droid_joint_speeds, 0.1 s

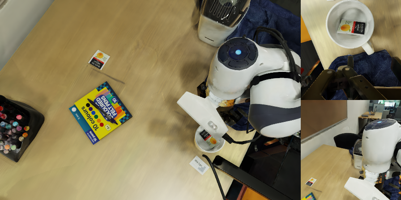R joints 0 19 19 -133 -4 146 129, 461 174 160, -12 5 -99, 93 -34 -13, 61. Camera 538 436 980, 13 -24 -96, -88 -47 0

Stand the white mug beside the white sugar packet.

[0.00, 0.00, 0.00, 0.00, -0.01, 0.00, 0.01, 0.32]
